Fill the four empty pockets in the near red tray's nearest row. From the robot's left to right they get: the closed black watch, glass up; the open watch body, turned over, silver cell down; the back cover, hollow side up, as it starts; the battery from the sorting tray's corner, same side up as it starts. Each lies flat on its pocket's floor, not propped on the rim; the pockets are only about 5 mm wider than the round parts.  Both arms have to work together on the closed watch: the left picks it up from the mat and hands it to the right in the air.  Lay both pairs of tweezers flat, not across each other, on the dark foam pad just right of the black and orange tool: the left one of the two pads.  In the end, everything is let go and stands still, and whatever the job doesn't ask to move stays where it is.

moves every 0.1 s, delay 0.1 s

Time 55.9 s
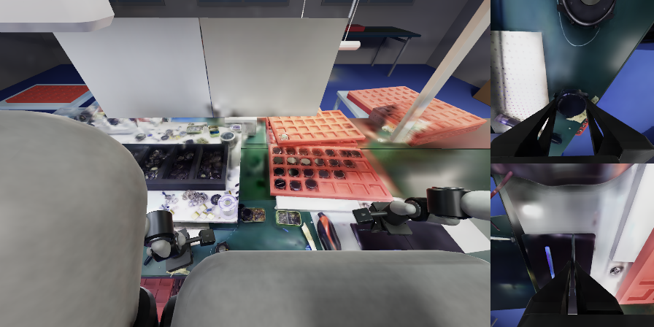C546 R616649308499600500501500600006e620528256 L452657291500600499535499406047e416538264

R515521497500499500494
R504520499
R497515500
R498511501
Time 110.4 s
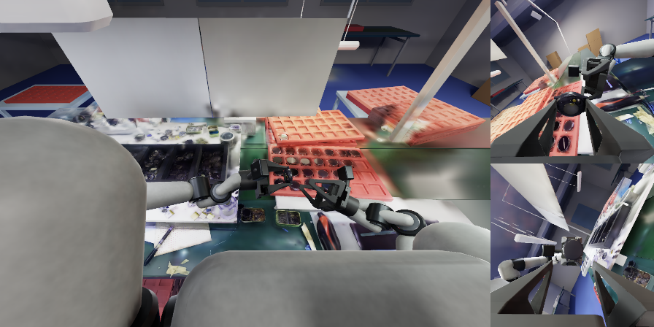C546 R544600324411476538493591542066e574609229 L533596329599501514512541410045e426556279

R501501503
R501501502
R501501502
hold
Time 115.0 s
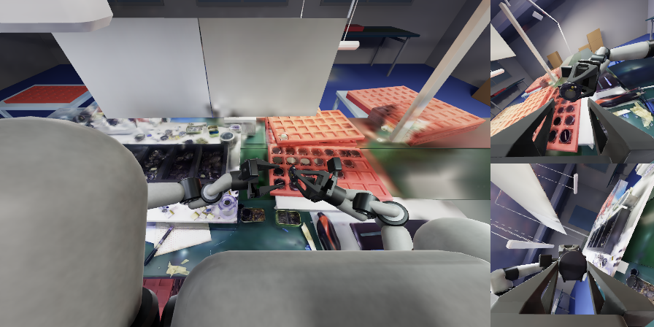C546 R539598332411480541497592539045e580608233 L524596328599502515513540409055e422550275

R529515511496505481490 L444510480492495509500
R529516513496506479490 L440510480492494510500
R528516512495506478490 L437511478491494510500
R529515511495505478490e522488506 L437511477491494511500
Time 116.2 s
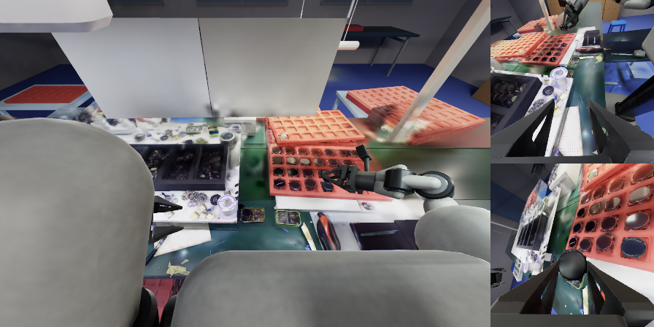C546 R575619346447563557581557513045e600597242 L450612300582549529528510404055e414519245

R531514515496507479490 L440513475489494508500
R533514514496507478490 L444512476489494508500
R532512514497507478490 L458508482492495506500
R532512514497507478490 L471505489495497504500
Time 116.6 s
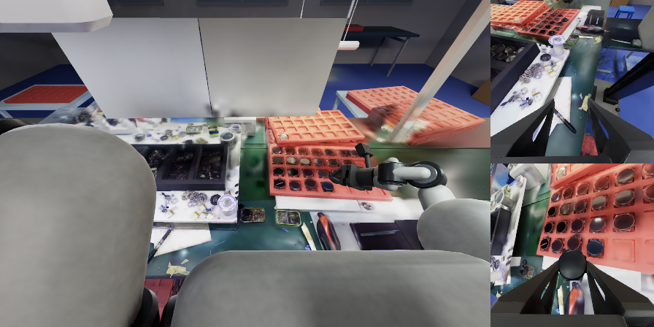C546 R586624350470577557594534504045e601595247 L432617291576560527534500406055e414517243

R532514515497507478490e482511521 L486501496
R530514513496506480490 L495499499
R529517513496504485490 L500498501
R533519512497503488490e501495513 L500498501
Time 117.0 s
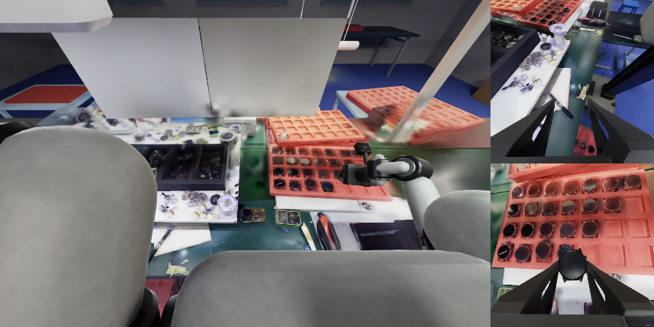C546 R598631355497584554600507495045e598596252 L428618290574561527535499406055e414516243

R528520511499502493490e499498507 L499498501
R515521508 L499498501
R504517505 L500499502
R502512501
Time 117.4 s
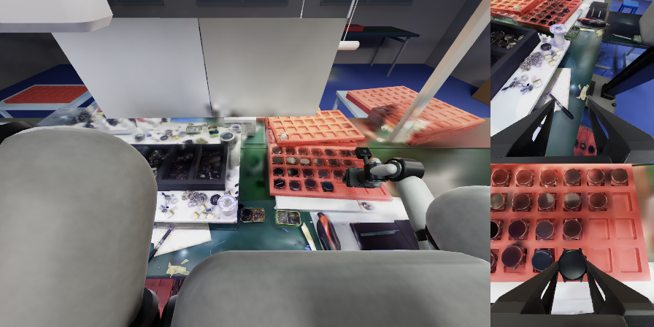C546 R606640358504585553600500493045e599595255 L428618290574561527535499406055e414516243

R501505501e493505499
R500503500e493505500
R497501499
R499501498
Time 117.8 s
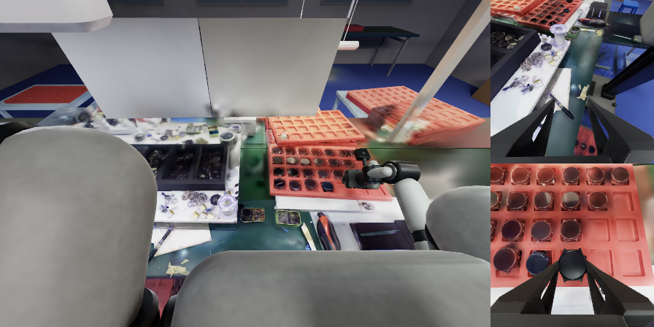C546 R607641359504584554600500493045e598596255 L428618290574561527535499406055e414516243

R500501498
R501501498
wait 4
R499502500
R499504500501501500490
R497509500
R497513500
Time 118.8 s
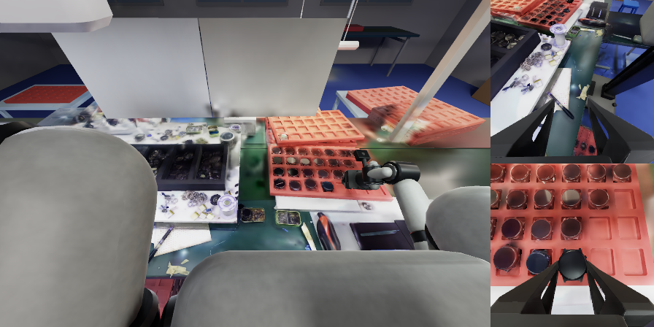C546 R607642358504584553600500492045e596597255 L428618290574561527535499406055e414516243

R498513502e487509499
R498512502e485510499
R495511501
R499508500
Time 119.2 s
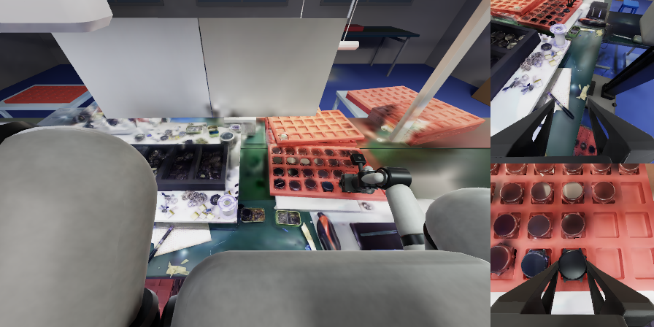C546 R605647358504584554600501492045e593599254 L428618290574561527535499406055e414516243

R500505501
R500502503
R499500503
R499500503e495502500
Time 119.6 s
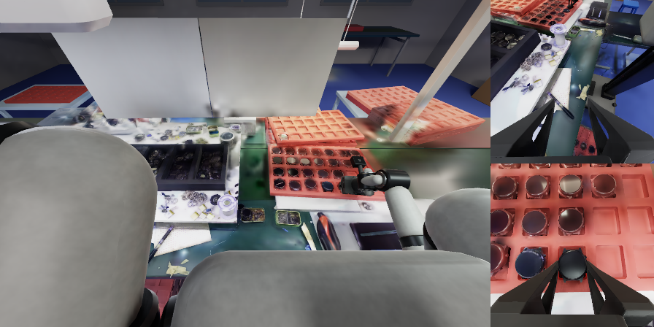C546 R606649358504585553600500492045e593600254 L428618290574561527535499406055e414516243

R499499503e495502500
R497500502
R498500501
R499499502
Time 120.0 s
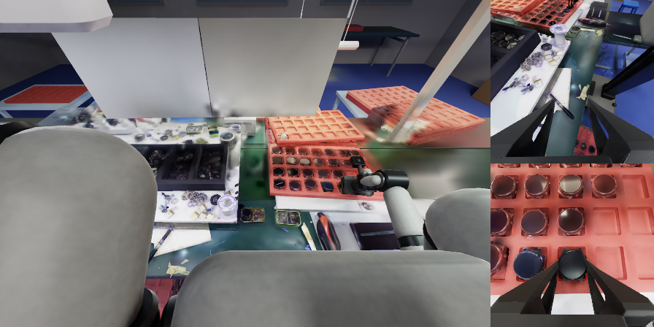C546 R606649358504584554600500492045e592600254 L428618290574561527535499406055e414516243

R500499501
R501498501
hold
hold
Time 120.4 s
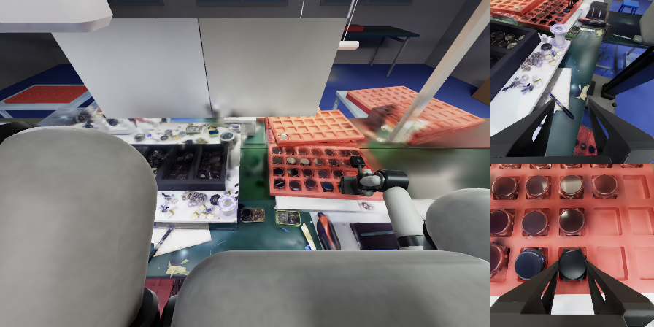C546 R606649358504584554600500492045e592600254 L428618290574561527535499406055e414516243

R500500500500501500514
R500499500501501500510
R499499500500500500508
hold
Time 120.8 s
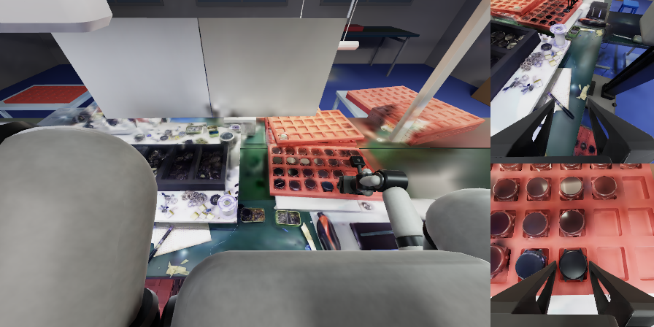C546 R606649358504584555600500492054e591601254 L428618290574561527535499406055e414516243

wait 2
R501496500
R501493500
R497485500
R493475501500499500500
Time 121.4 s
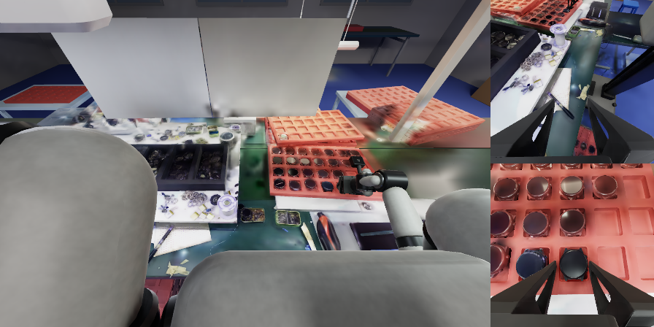C546 R605648358504584554600501492054e591601254 L428618290574561527535499406055e414516243

R484470502502495499500
R475469502502490499500
R467478498502484500496
R461488495502480500500
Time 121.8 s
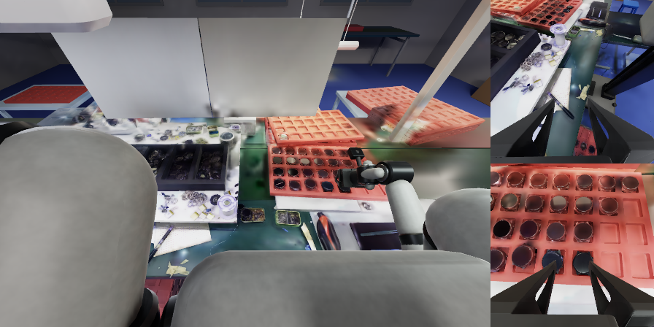C546 R596636359497582557600500504053e594599253 L428618290574561527535499406055e414516243

R458494492503478500495
R458496492504478501500
R458495493504478501500
R458495493504477501500
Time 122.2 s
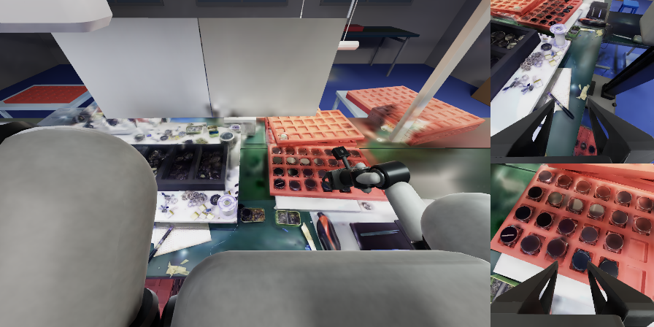C546 R577634356476579557593501538048e603593249 L428618290574561527535499406055e414516243

R458494493504477501500
R460495493504478501500
R457494494504478501494
R458491496505478501494
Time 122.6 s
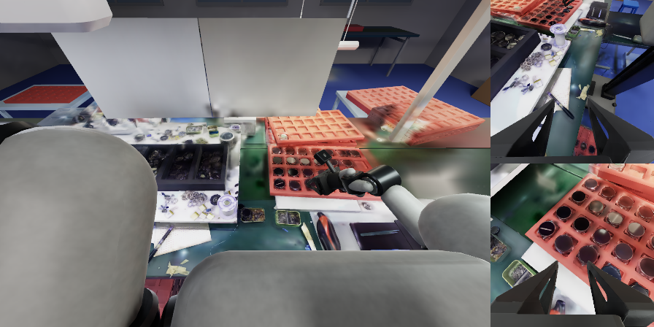C546 R562635352459576551579502561046e608588250 L428618290574561527535499406055e414516243

R459488497505477502495
R459490497504477503500
R460491497504478503500
R461492497503479502500e502486521
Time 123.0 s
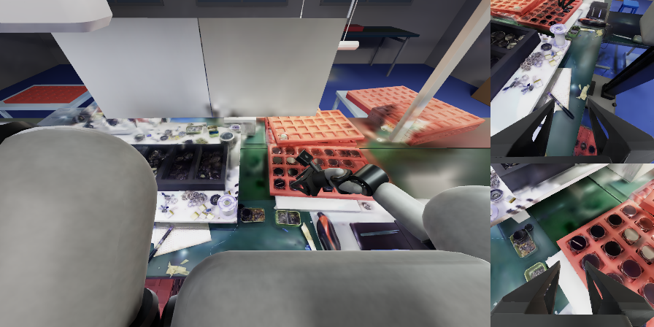C546 R544631349441571538556501583041e610582255 L428618290574561527535499406055e414516243

R460492497503478503500e499488523
R460489498504478503500
R461489499504479503494
R457490496502478504494
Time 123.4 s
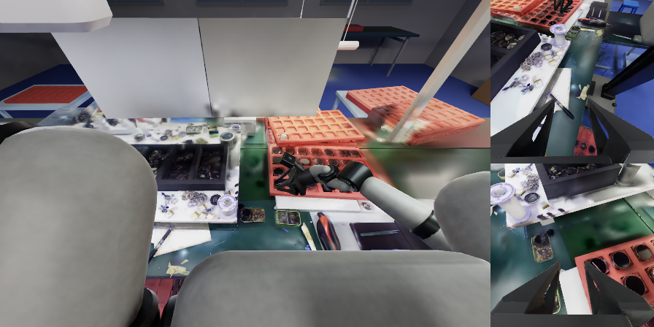C546 R528630346429568520528501596038e608580263 L428618290574561527535499406055e414516243

R457491497502478505495
R457490498502478505500
R454491498502481504500
R450493498502484503500
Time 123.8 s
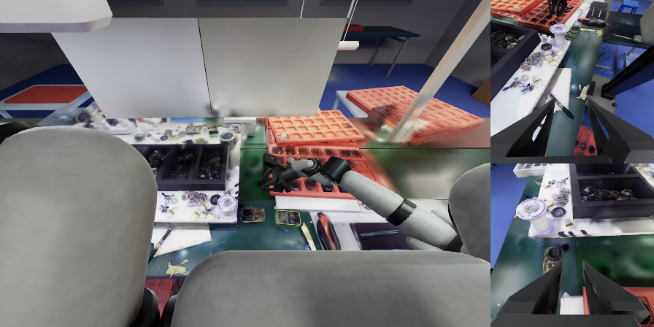C546 R511629344423564499499501600034e600583272 L428618290574561527535499406055e414516243

R446497500501490502500
R445501501501495502500
R456505502
R470510503
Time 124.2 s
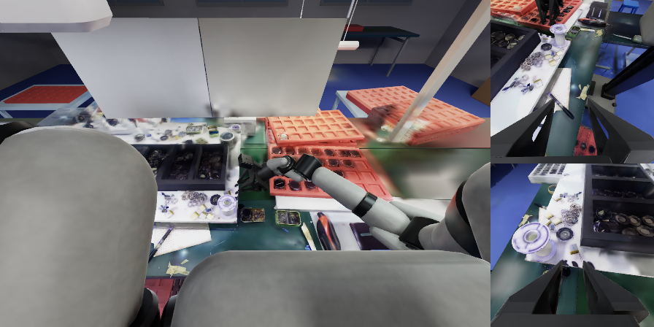C546 R490629342421560491488500599034e590586279 L428618290574561527535499406055e414516243

R486509504
R494507502
R499503502
R500502502
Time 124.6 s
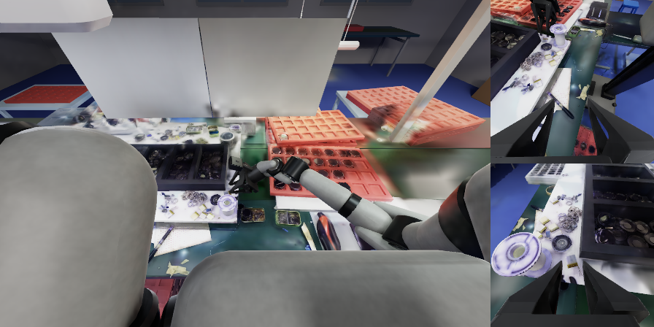C546 R487632343421561491489500599034e585588280 L428618290574561527535499406055e414516243

hold
hold
R500503501
R500505501
R498508500500499499500
